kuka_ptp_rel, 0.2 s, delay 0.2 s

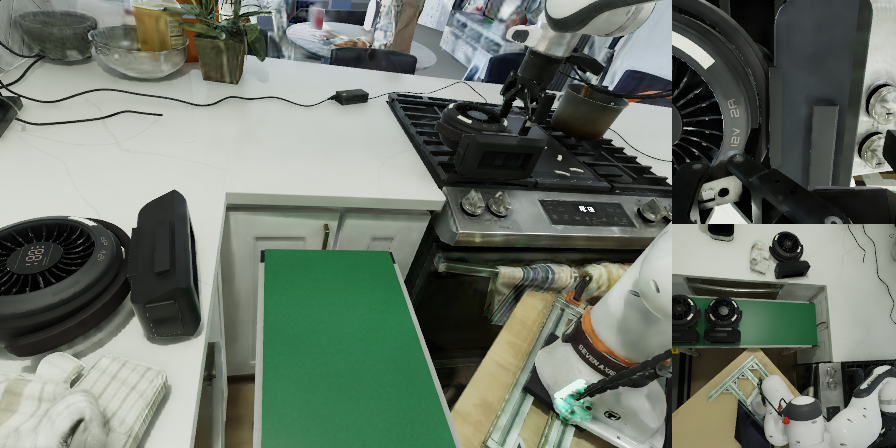R joints -8 -19 -27 -131 -8 115 -82, 369 -277 177, 0 -1 -100, -78 63 -1, 89. Camera 180 637 486, 44 -64 -63, -74 -66 15

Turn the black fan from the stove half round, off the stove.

PTP_REL {A1 -0.04, A2 0.53, A3 -0.19, A4 -0.84, A5 0.10, A6 1.33, A7 -0.18}
GRIP(88.5)
